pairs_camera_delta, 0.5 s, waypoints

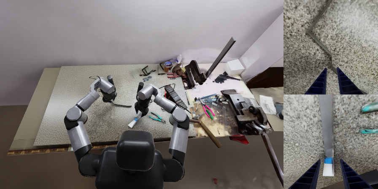R -18 168 1048, -15 63 76, 80 53 -28, 45. L -261 57 1103, -7 40 91, 77 -56 30, 24. Camera 1046, 1 -49 -87

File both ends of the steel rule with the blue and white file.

R: position x=+7 y=-12 z=-56 rotation rx=+6.8 ry=-2.7 rz=+1.1 grip=+1 | L: position x=+0 y=-10 z=-56 rotation rx=+6.7 ry=+0.4 rz=+0.6 grip=+1
